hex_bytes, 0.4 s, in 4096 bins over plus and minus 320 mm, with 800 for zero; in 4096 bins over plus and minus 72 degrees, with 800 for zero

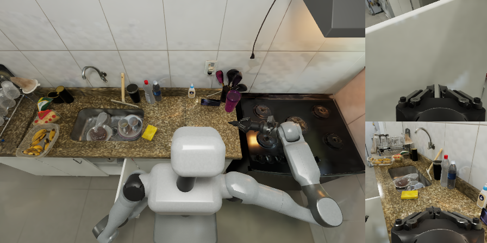R 256 929 526, -82 42 39, 43 0 90, 0. L -417 1461 313, -72 62 32, 51 15 85, 10. Camera 1275, -1 87 50, 100 1 0

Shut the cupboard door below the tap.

800800800800800800FFF85384A8E7737826880E35
